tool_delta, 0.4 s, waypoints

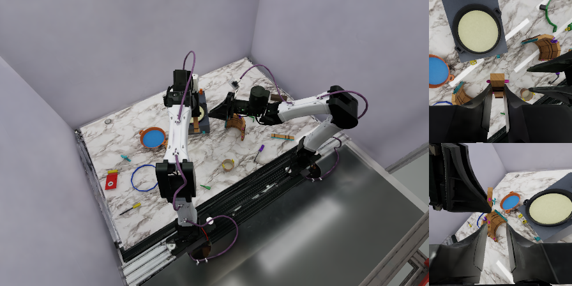R -7 695 597, -98 0 19, 17 49 86, 34. L -81 693 586, 14 75 64, 99 -13 -6, 18. Camera 940, 0 85 53, 100 0 0

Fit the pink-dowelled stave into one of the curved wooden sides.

R503499500500501500499 L539517496493514493487
